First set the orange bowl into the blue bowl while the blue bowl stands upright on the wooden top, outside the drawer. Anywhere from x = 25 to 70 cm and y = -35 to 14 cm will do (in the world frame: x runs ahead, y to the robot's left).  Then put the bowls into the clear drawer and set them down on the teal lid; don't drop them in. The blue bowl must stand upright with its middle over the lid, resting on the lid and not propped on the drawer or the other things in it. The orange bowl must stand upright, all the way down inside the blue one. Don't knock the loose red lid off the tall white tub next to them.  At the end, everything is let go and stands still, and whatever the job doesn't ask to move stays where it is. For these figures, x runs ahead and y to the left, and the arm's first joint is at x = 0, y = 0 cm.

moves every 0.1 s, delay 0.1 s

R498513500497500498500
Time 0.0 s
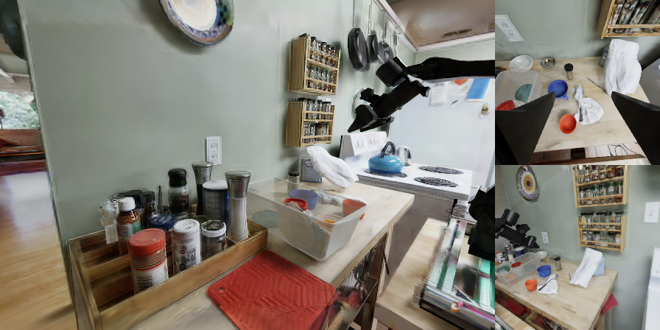C511 R594507429455566560580500560087

R496546500490498493500
R496585495482497487500
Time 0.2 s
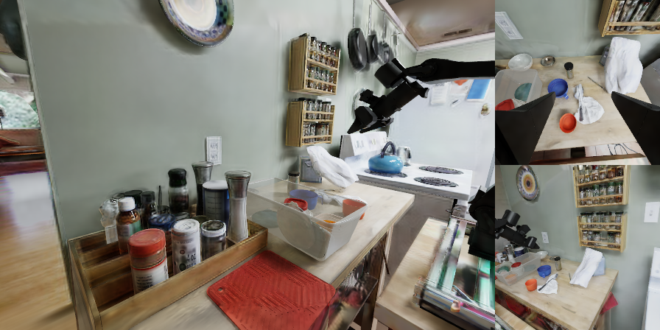C511 R593514428457571556579501561087

R501610485477496484500
R509613474475497483500
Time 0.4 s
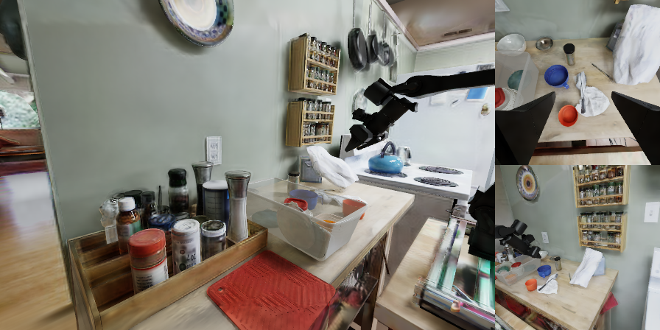C511 R593535426464583542578502562087

R514593470478497485500
R513559477486498490500
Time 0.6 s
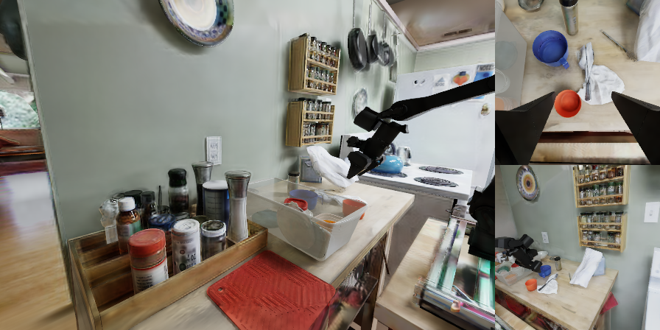C511 R596554420473592527577504563087

R506525489494499496500
R501505498
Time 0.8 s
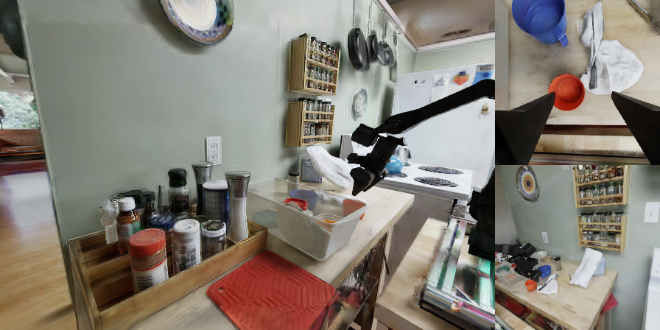C511 R598560417476595522577505564087

hold
hold
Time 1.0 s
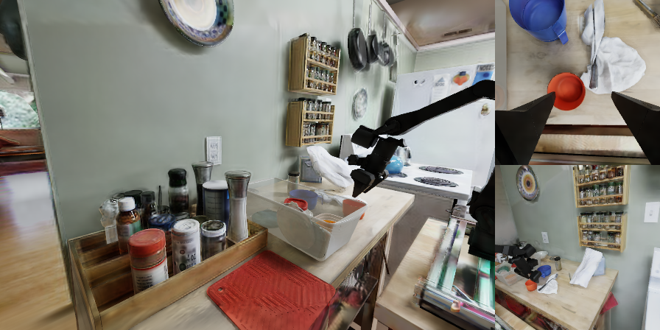C511 R598560417476595522577505564087

hold
R500505501500500500460
R501512501500500500460
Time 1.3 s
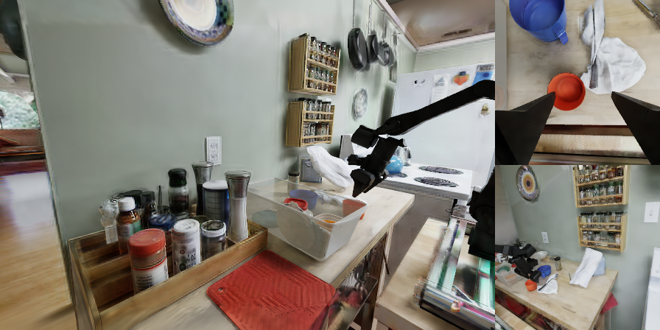C511 R598560417476594522577505564071

R500515501500500500460
R500515501500500500479
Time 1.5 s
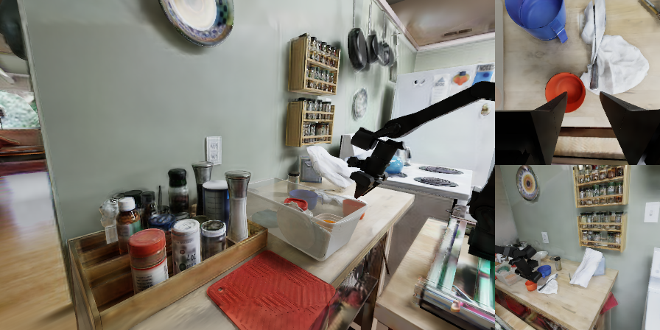C511 R598563417475594522577505564028

R500516501
R501515501
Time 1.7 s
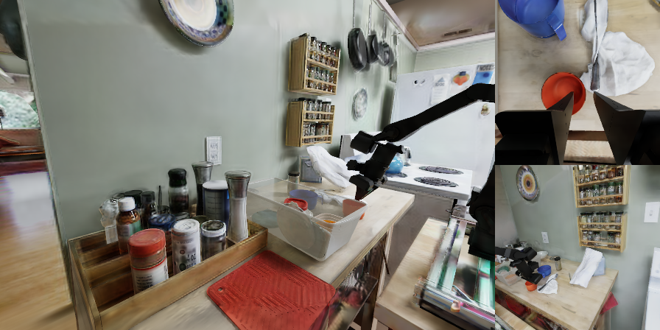C511 R598566417475594522577505564027

R501511500500500500492
R501507500500500500491
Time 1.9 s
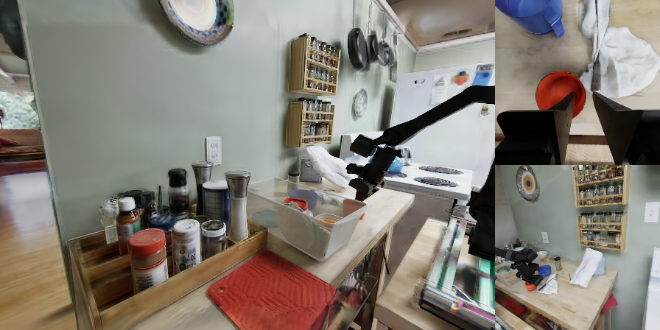C511 R598568417475594522577505564020

R500504500500500500481
R500502500500500500484
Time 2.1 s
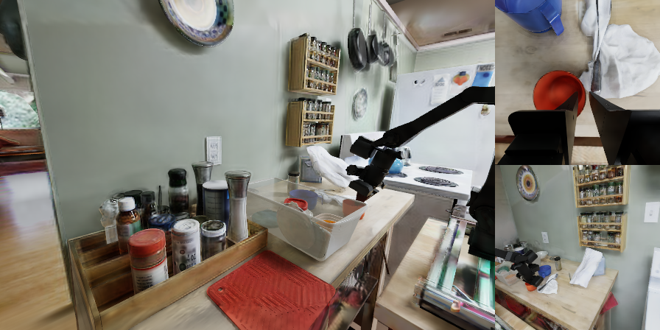C511 R598569417475594522577505564008

R501501499500500500492
hold
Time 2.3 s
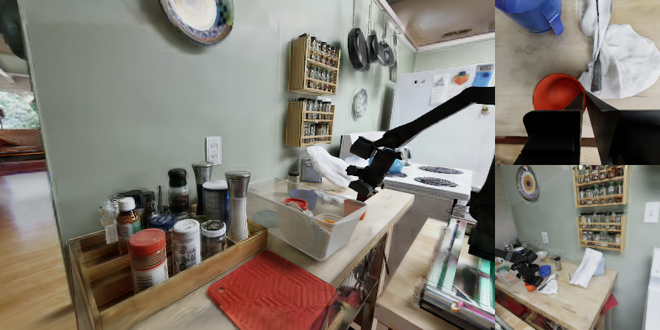C511 R598569417475594522577505564002

hold
hold
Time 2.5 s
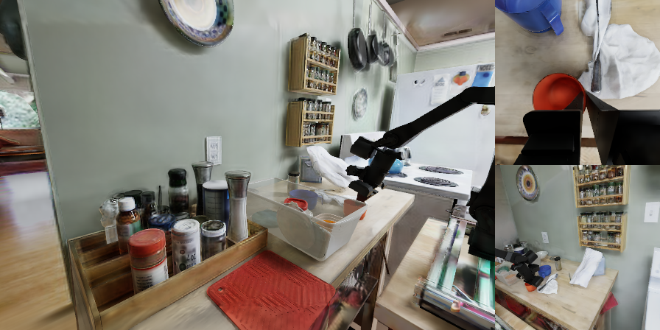C511 R598569417475594522577505564002

R501494499
R500488500
R499484501
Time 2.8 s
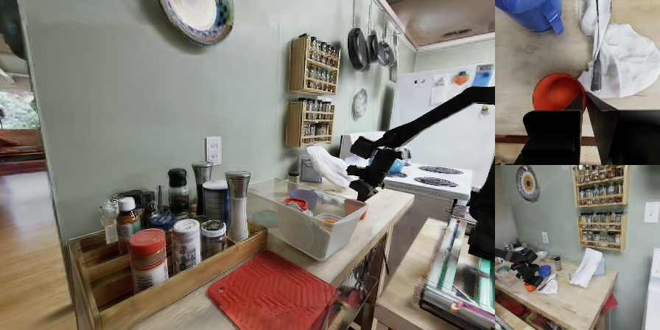C511 R598568417476595521577505564002

R499484501
R499484500
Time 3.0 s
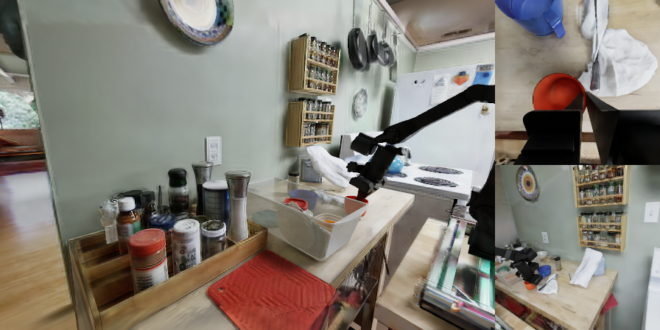C511 R598565417475594522577505564002

R500484501
R499483501
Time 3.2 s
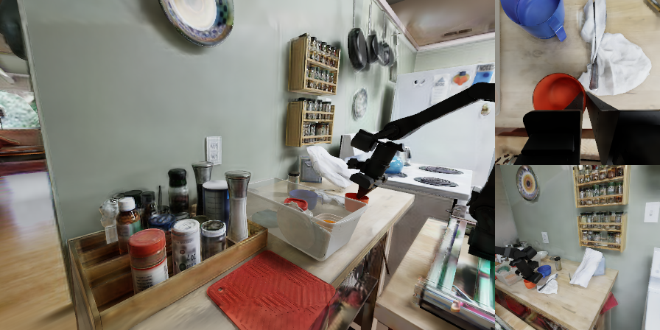C511 R598562417475595522577505564002

R500483501
R500489500
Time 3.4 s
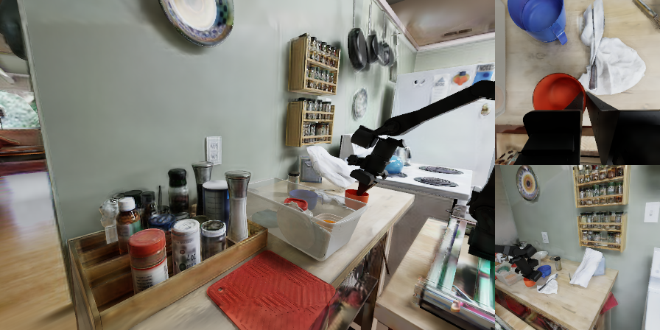C511 R598558417475594522577505564002

R498489502
R496487503
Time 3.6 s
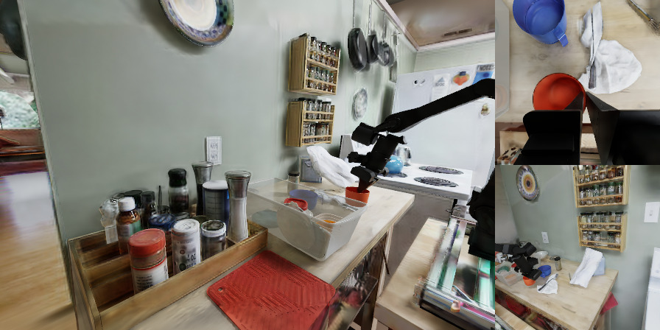C511 R598557418475594522577505564002

R496489503
R498495501
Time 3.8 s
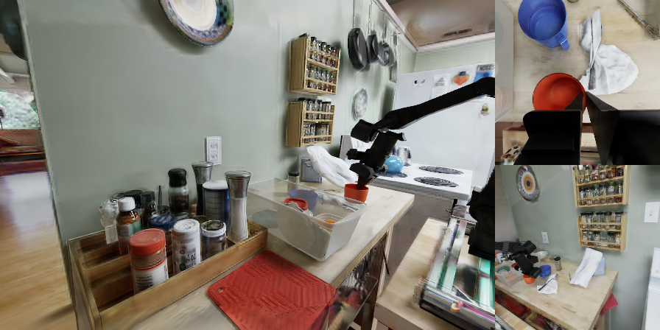C511 R597554418475594522577505564002

hold
hold
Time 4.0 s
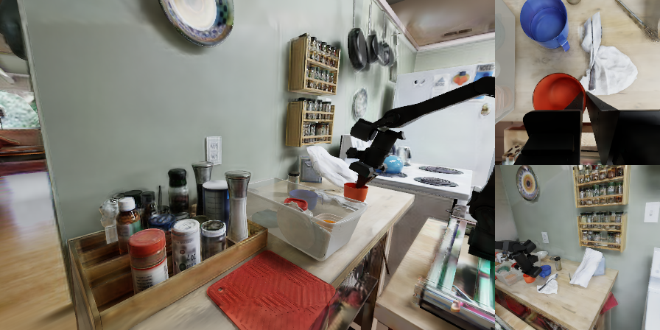C511 R597554418475594522576505564002

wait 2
R498499502
R491496508
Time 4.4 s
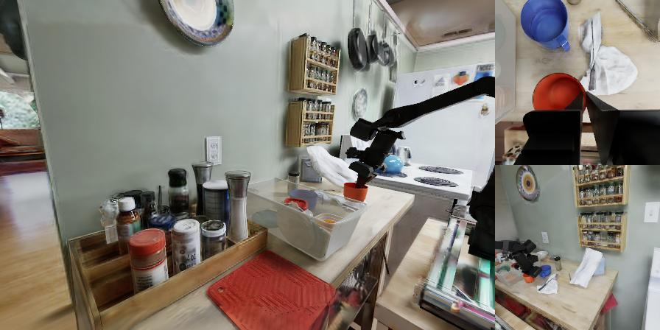C511 R596554418475594522577505564002

R481492515
R471491520
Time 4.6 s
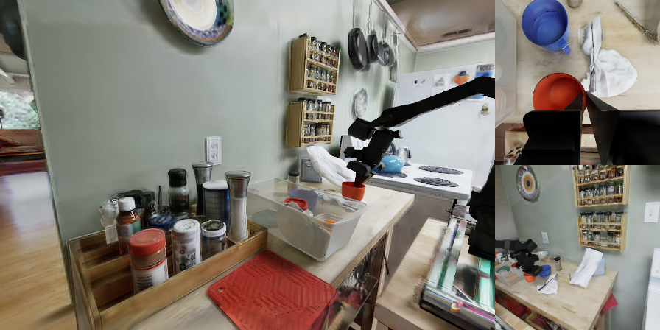C511 R593553421475594522576505564002

R463490524500501500499
R458493526
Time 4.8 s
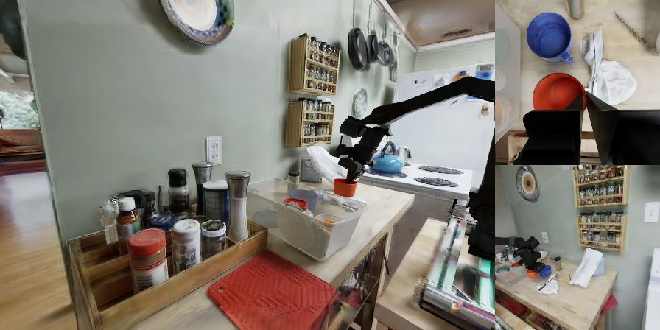C511 R586551426475594522577505564002

R454496526
R454499524
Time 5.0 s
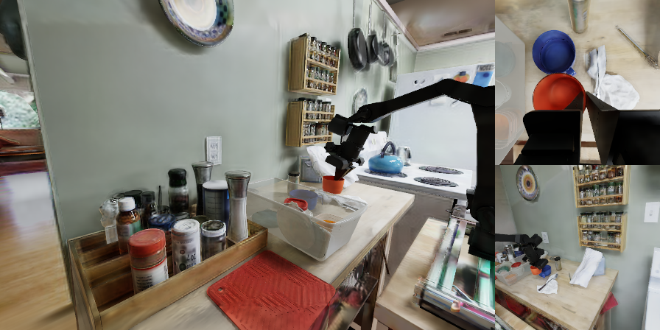C511 R577551432476595522577505564002

R455502522
R459505518500501500499
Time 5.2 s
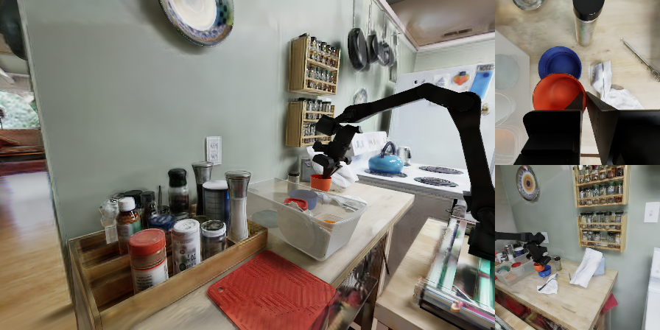C511 R568551436476595522577505564002

R465507514
R474506509
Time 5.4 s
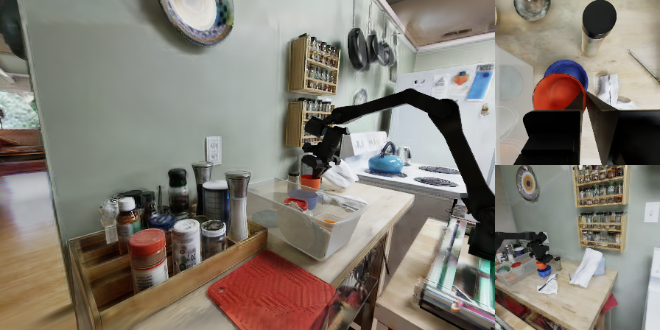C511 R561553439476595522578505563002

R484504505
R493502502
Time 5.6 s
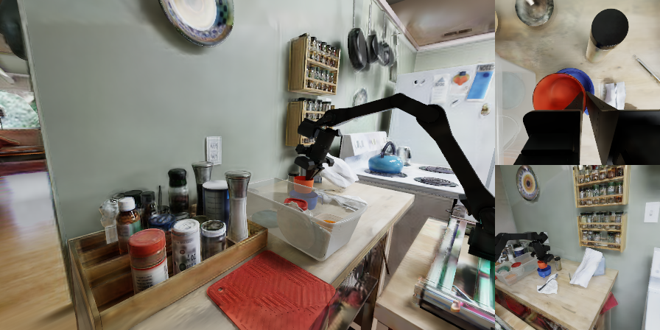C511 R557554440477595521577505563002

hold
hold
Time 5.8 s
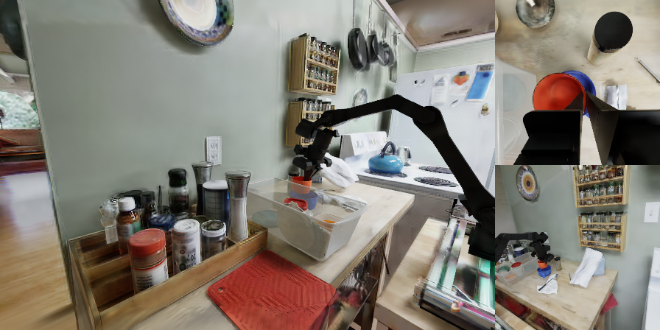C511 R557555441477595522578505563002

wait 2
R501505500
R501511499
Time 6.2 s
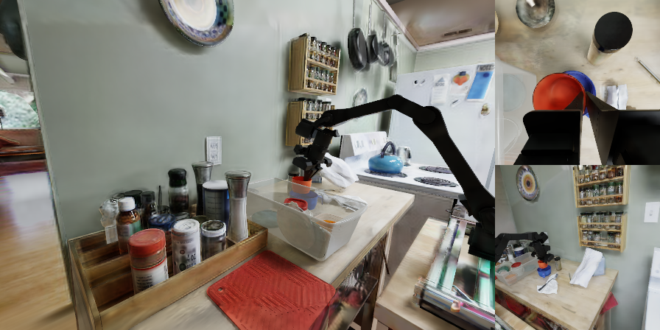C511 R557555441477595521578505563002

R502516499
R501516499
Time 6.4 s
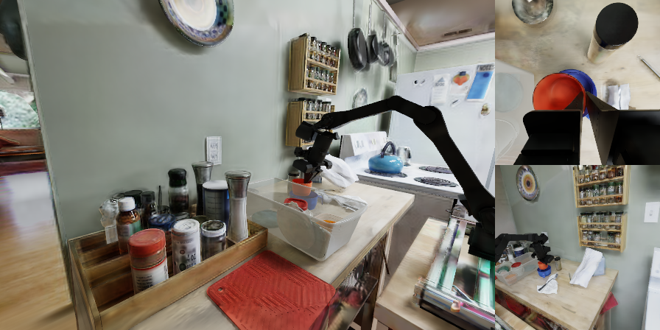C511 R557558440477595521578505563002

R502515500
R502513500
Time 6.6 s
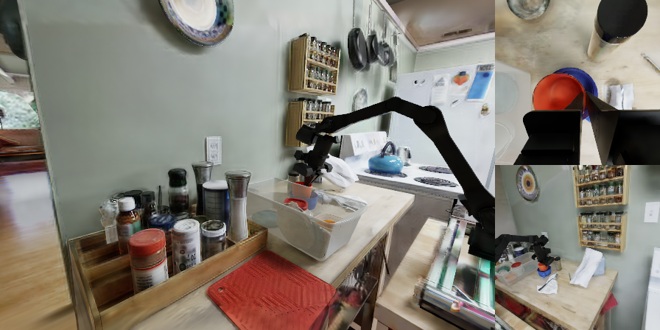C511 R558561440477595521578505563002

R502512499
R501511500
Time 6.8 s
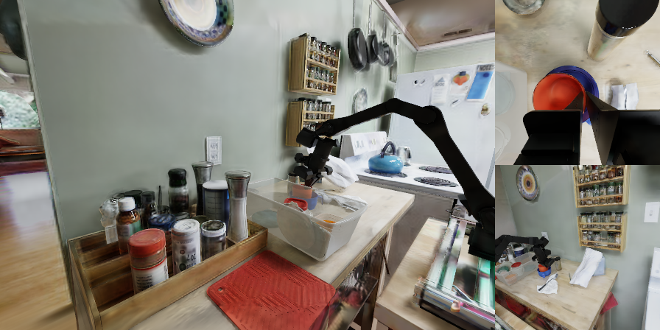C511 R558564440477595521578505563002

R501510500
R501508500
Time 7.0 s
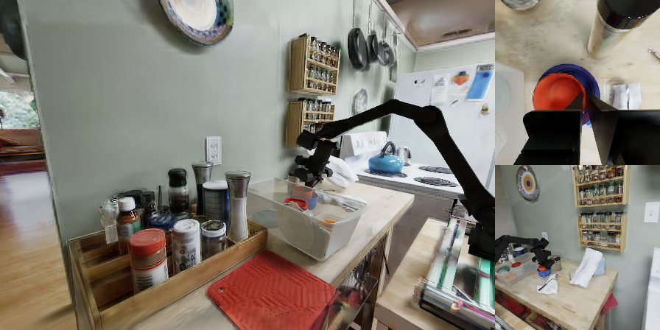C511 R558566440477595522578505563002

R500507499
R500507500
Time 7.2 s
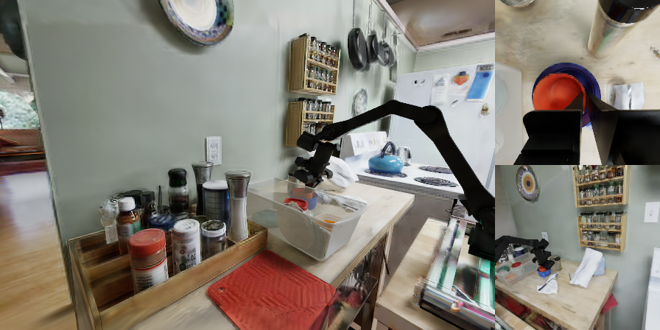C511 R559567440477595522578505563002

R500505500
R500502500500500500514
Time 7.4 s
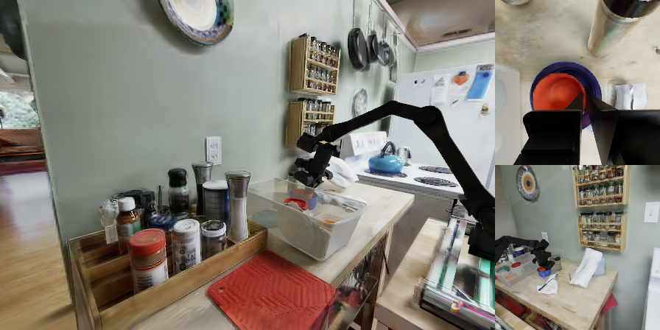C511 R559568440477595522578505563002

R500500500500500500511
R500500500500500500509
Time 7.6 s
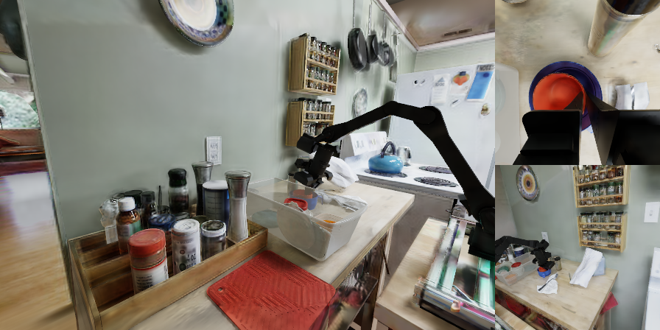C511 R559568440477595522578505563017

hold
hold
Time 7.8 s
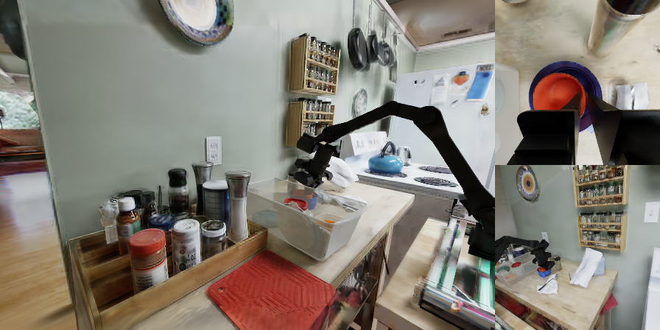C511 R559568440477595522578505563013

hold
hold
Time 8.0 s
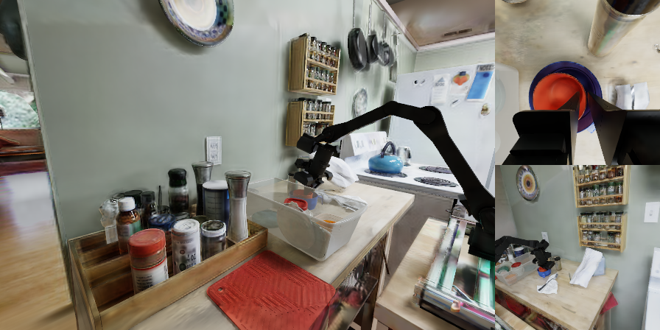C511 R559568440477595522578505563012

hold
R500495499
R500488500
